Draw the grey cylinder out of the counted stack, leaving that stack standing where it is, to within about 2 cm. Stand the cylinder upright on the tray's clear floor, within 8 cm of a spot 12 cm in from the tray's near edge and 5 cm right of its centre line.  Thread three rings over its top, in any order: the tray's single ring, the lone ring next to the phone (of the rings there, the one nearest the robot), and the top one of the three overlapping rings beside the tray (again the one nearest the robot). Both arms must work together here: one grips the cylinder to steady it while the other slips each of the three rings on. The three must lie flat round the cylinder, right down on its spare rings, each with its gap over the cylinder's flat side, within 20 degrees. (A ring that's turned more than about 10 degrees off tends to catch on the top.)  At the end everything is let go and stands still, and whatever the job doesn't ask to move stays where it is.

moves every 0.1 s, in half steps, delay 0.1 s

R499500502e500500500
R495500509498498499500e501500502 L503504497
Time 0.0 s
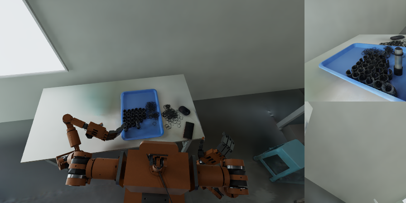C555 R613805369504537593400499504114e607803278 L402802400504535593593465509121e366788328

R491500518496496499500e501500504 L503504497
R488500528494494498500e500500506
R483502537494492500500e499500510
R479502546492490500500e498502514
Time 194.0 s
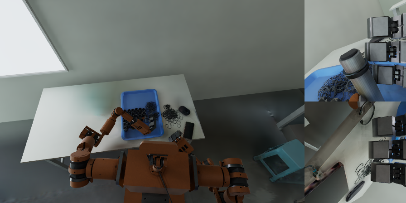C555 R548845380506584554486554417035e609800266 L485830429523511597596480479025e396778355

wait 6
R498500499
R500502500500500500507
R500502500500500500507
hold
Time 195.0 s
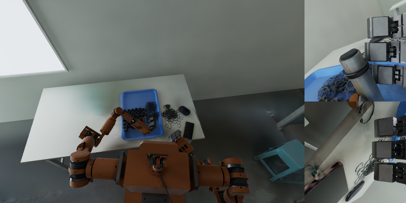C555 R549845380506584553486554417041e609800266 L485830429523511597596480479025e396778355

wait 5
R500502500496500501500
R500504500491500502500
R498502499498500501495
R496500499504500499495
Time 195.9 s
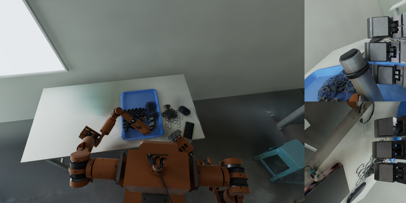C555 R548845381505586551486552416038e609800266 L485830429523511597596480479025e396778355

hold
hold
hold
hold
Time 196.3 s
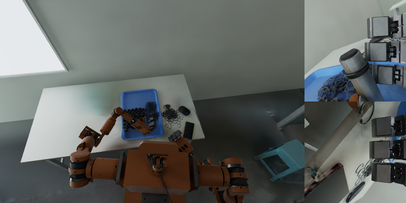C555 R548845380506585553486553416036e609800266 L485830429523511597596480479025e396778355

hold
hold
hold
R501500498
hold
R501500498
R501500498
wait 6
R501502498
hold
R501502498
R501500496
hold
hold
hold
hold
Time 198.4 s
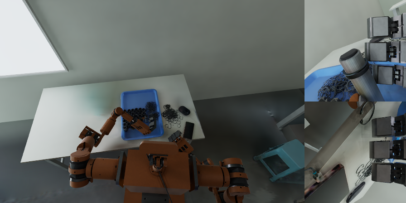C555 R548845380506585553486553416036e609800266 L485830429523511597596480479025e396778355

hold
R500498500
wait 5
R500502500500500500506
R500502500500500500506
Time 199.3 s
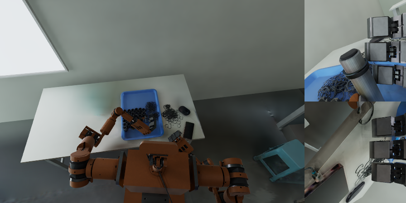C555 R548845380506585553486553416039e609800266 L485830429523511597596480479025e396778355

hold
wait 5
R500502500496500501500
R499502502491500502500
R501502502491500502500
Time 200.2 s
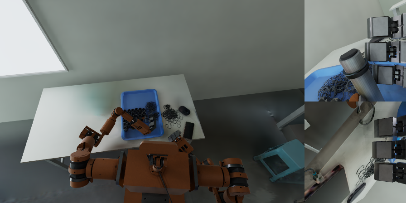C555 R548845380505586551486551415042e609800266 L485830429523511597596480479025e396778355

R499502502491500502500
hold
R500502500500500500500
hold
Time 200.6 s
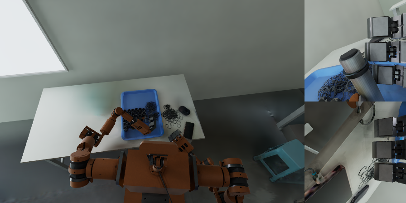C555 R548845380505588548485548413042e609799265 L485830429523511597596480479025e396778355

hold
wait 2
R500500500
R499500498502500499500
R499500498504500499495
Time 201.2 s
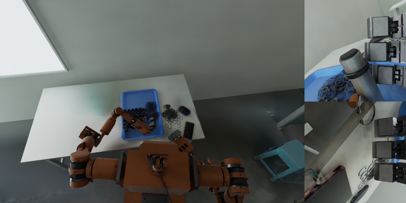C555 R548846380505588548485548414042e609799265 L485830429523511597596480479025e396778355

R498500499506500500495
R496500499506500500500
R495500496507500498500
R497500497
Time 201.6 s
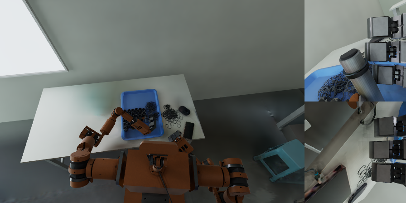C555 R548846380506586551486552416036e609800266 L485830429523511597596480479025e396778355

R497500497504500499500
hold
hold
hold
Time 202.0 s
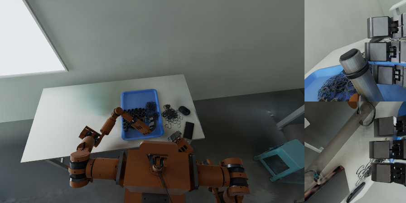C555 R548846379507584553486553417036e608800266 L485830429523511597596480479025e396778355

hold
hold
hold
R500498500
hold
R500500500500500500496
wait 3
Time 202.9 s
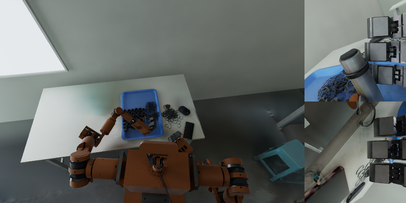C555 R547846379506584553486554417032e608800266 L485830429523511597596480479025e396778355

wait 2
R500498500
R500496500
R500496500
R500496500
R499496502
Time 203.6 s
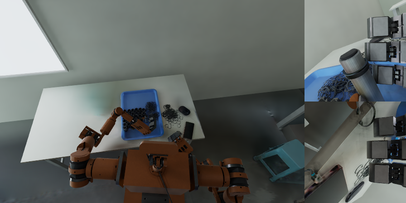C555 R547845380506584554486554417032e608800266 L485830429523511597596480479025e396778355

R499494502
hold
hold
hold
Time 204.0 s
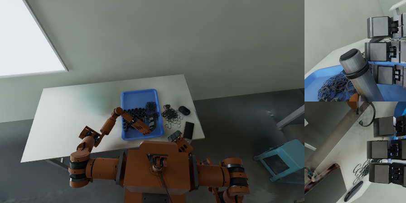C555 R547844380506584554486554417032e608800265 L485830429523511597596480479025e396778355

hold
R499494502
R501488502
R501484502
R499484502
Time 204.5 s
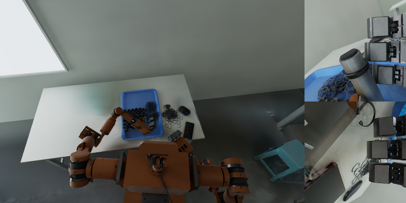C555 R547842380506584554486554417032e608799265 L485830429523511597596480479025e396778355

R499476504
R500470506
R497468524
R495470538
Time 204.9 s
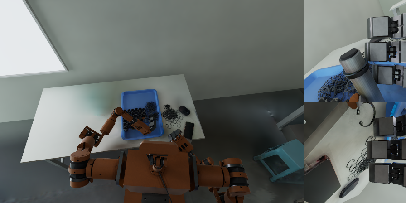C555 R546837381506584553486553417032e609799264 L485830429523511597596480479025e396778355

R496478534
R497486526
R498490520
R497492518
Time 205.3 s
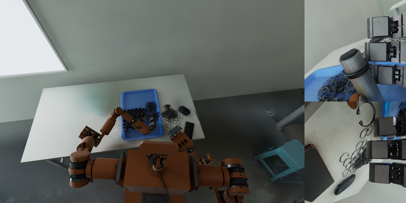C555 R546833387506584553486554417032e609800267 L485830429523511597596480479025e396778355

R498492516
R498492514
R499494512
R499496510
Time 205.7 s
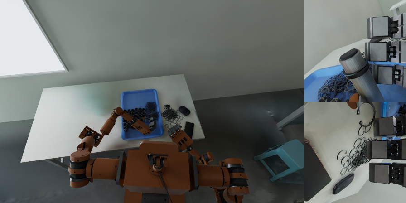C555 R546832390506585553486553417032e609800269 L485830429523511597596480479025e396778355

R499496510
R497494510
R497494510
R498496508
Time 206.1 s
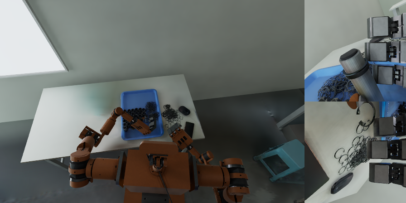C555 R546831392506585553486553417032e609801270 L485830429523511597596480479025e396778355

R500496508
R500498506
R498496506
R498498506
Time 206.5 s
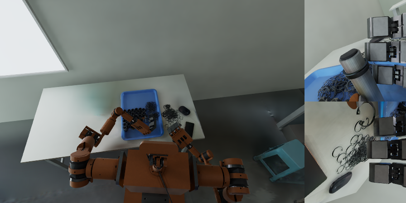C555 R546831394506584553486553417032e609801271 L485830429523511597596480479025e396778355

R498498506
R501498504
R499498504
R499496504
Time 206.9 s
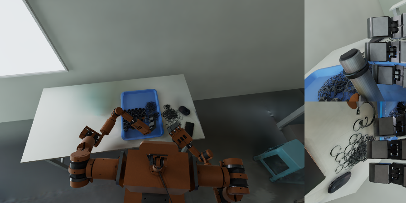C555 R545830395506584553486554417032e609801272 L485830429523511597596480479025e396778355

R500496506
R500498506
R499498504
R499498504
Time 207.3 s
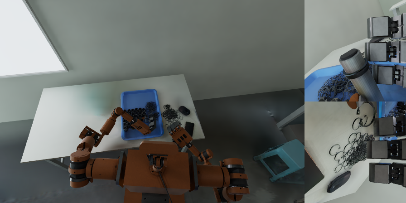C555 R545830396506584553486554417032e609801273 L485830429523511597596480479025e396778355

R499498504
R498498506
R499498502
R500498500
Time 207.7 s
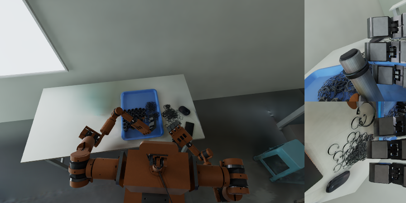C555 R545829397506584553486554417032e609801273 L485830429523511597596480479025e396778355

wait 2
R504490501 L500500500500500500508
R508478500 L500500500500500500508
R510474501
R508482500
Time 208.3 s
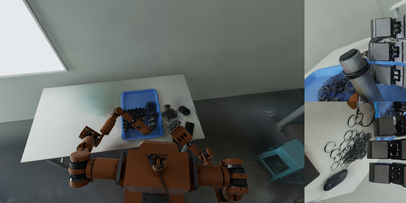C555 R545826397506584554486554417032e610801273 L485830429523511597596480479032e396778355

R506484500 L498500501500500500515
R506482500 L498500501500500500516
R506484500
R506486500 L498500499
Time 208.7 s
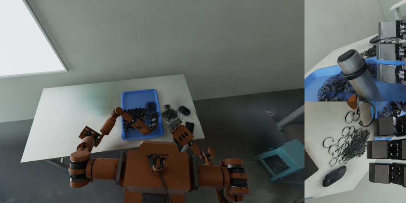C555 R546822397506584554486554417032e611801272 L485830429523511597596480479048e396778355

R506486500
R504488499
R504490499 L498500499500496500500
R504490499 L498500499500494500500
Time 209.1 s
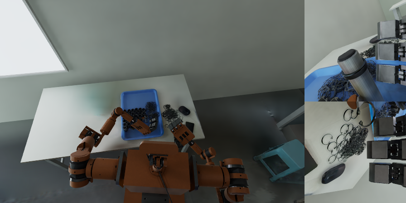C555 R547819397506584554486554417032e613801271 L485830429523511597596480479047e396778355

R504490499 L500500500501494498500
R504492499 L500502500500494500500
R502494501 L501502498500494500500
R502494501 L501500498500494500500
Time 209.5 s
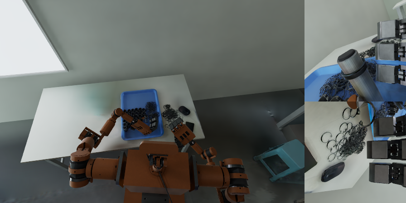C555 R548817397506584554486554417032e614800271 L485830429520511598596480483047e395779353

R502494499
R502496499 L500500500500494500500
R502496501
R502496501 L498500499500496500500
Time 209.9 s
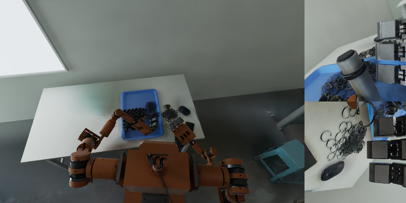C555 R549816397506584554486554417032e614800270 L486830429516511598597480486047e394781352

R502496501
R502494501 L501500498500496500500
R502494499 L501500498500494500500
R502496499
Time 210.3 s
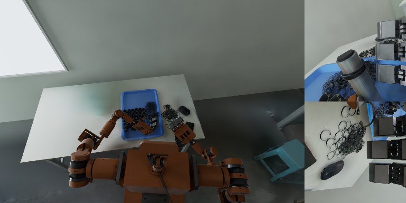C555 R549815397506584554486554417032e615800270 L486830429514511598597480489047e394781351

R502498501
L500500500500482500500
L500500500500468500500
L500502500500464500500
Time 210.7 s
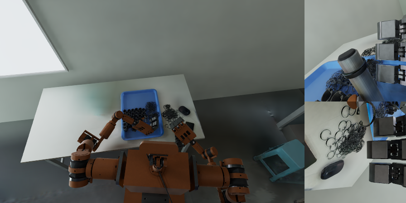C555 R549815397506584553486554417032e615800270 L485830429505511599598480497047e393784348

L500500500500464500500
L500498500502466499500
L502498499502466499500
L502500499500464500500
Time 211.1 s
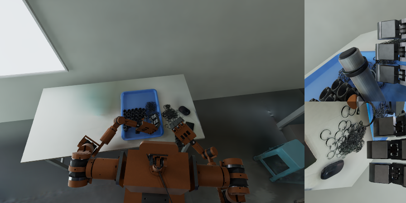C555 R549815397506584553486554417032e615800270 L485831429479511597595480522047e393789340

L502498501502464501500
L500496500502466499500
L500496500502466499500
L500496500502466499500
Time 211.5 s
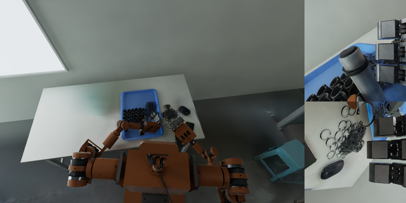C555 R549815397506584553486554417032e615800270 L484831430455511589587481546047e397793334

L502494501502466499500
L502494499501480498500e539512474
L502496499501494498500e518506487
hold
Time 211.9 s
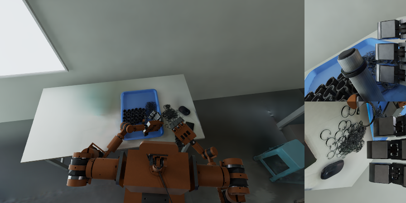C555 R549815397506584553486554417032e615800270 L485830430441511580577480560047e405795329

hold
L501496498
L501496498
hold
hold
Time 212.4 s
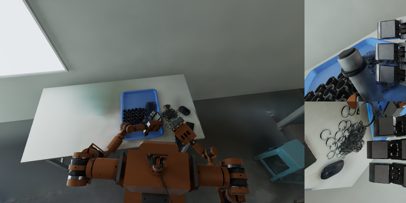C555 R549815397506584553486554417032e615800270 L485831429440511579577480561047e405796328

hold
L499498504
L500498506
L501500504
L501500502502500501487
L502500501500500500487
L501500502500500500496
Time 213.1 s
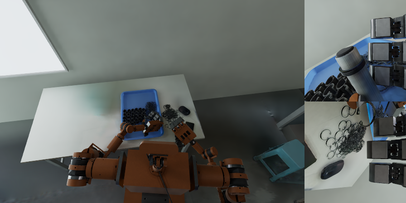C555 R549815397506584553486554417032e615800270 L485831430440511579577480561033e405796328

L503500503500500500491
hold
hold
hold
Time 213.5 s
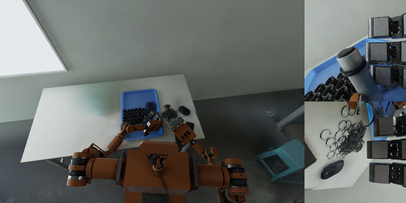C555 R549815397506584553486554417032e615800270 L485831430440511579577480561026e405795329

hold
L502500501500514500500
L502498499500528500500
L499500498500534500500
L499500498498534499500
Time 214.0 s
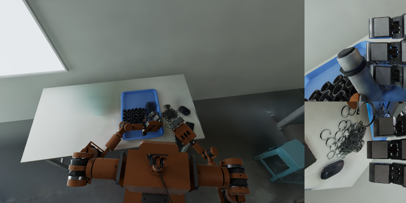C555 R549815397506584553486554417032e615800270 L486831430451510587584480550026e401794332

L499500498498534499500
L501500498500534500500
L501500498498534499500
L501500498498534499500
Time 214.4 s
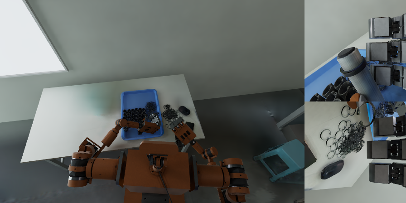C555 R549815397506584553486554417032e615800270 L486831430475510596594480527026e394790338

L501498498498532499500
L499498498498532499500
L499500498500534500500
L500500500500534500500
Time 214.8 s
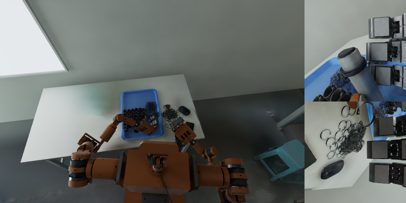C555 R549815397506584553486554417032e615800270 L486831429500510599598480503026e394785346

L500498500498534499500
L501498498498534499500
L499498498500518500500
L500498500
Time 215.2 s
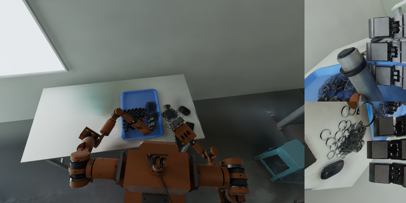C555 R549815397506584553486554417032e615800270 L485831429522510597596480480026e396779354

hold
hold
hold
R515454500
R530410498
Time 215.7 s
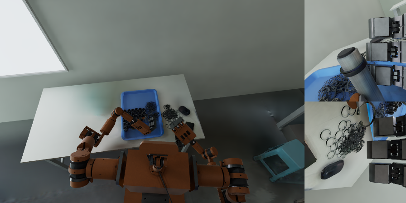C555 R550814396506585553486553416032e616800271 L486830429523510597596480479026e396778355

R504410516495494496500
R469428537487490496500
R465458534491494495500
R476482524497496495500
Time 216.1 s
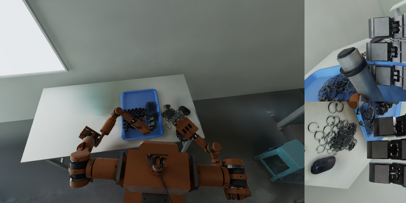C555 R548797400504588548491548413032e625799278 L486830429523510597596480479026e396778355

R477496516497496497500
R477496516497496497500e497502532
R477496516496496499500
R476496518496496499500
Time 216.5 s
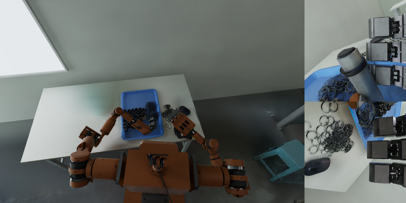C555 R543796403504589545495545411032e627800286 L486830429523510597596480479026e396778355

R477496516496498499500
R479496515497498497500
R477496514495496496500
R477496516494496498500
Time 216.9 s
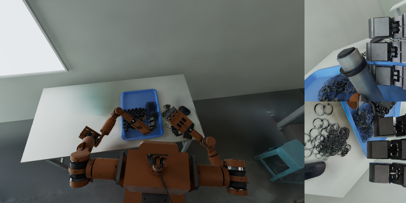C555 R538796406503591541497542409032e627800293 L486830429523510597596480479026e396778355

R478494519496496499500
R476496518497496497500
R477496516497496497500
R477496516496496499500
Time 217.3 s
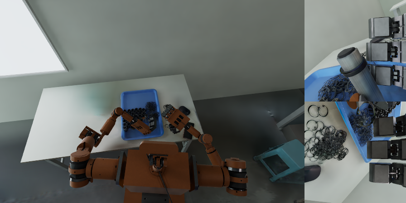C555 R533795409503592538501538407032e628799301 L486830429523510597596480479026e396778355

R477496516496496499500
R477496516496498499500
R477496516497498497500
R477496516497496497500
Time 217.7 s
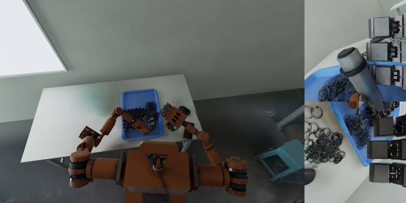C555 R528795412503594535503534406032e626797308 L486830429523510597596480479026e396778355

R477494516497496497500
R475494516494496498500
R474496518496496499500
R476496518496496499500
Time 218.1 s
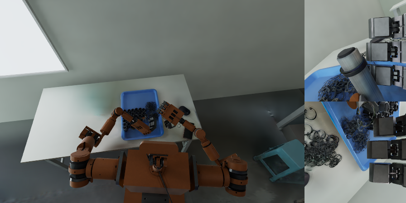C555 R523794416503595531506531405032e624796315 L486830429523510597596480479026e396778355

R475496516494496498500
R477496514
R477496514497496497500
R475496514494496498500
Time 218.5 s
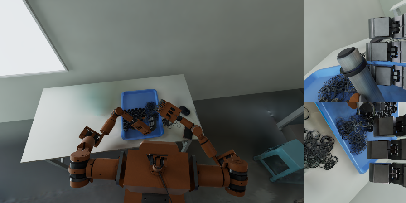C555 R518793419503596528509527404032e620794321 L486830429523510597596480479026e396778355

R475496516496496499500
R475496516496496499500
R475496516494496498500
R475496516494496498500
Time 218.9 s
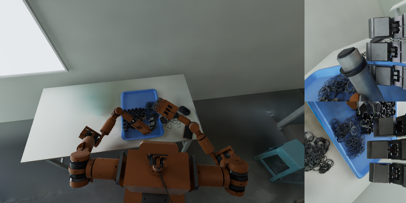C555 R513793422504597524512523404032e617792327 L486830429523510597596480479026e396778355

R475496516496496499500
R477496514496496499500
R476498512496496499500
R473500509
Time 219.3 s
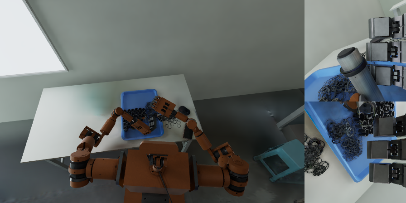C555 R508793425504598521515520403032e612790333 L486830429523510597596480479026e396778355

R471500508496498499500
R473500509
R472500511499496498500
R473502509
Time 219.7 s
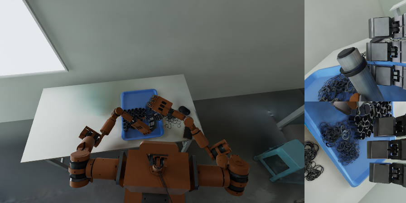C555 R503793427504598518517517403032e608788336 L486830429523510597596480479026e396778355

R471500508496498499500e470492512
R473500507
R474504505
R474508503
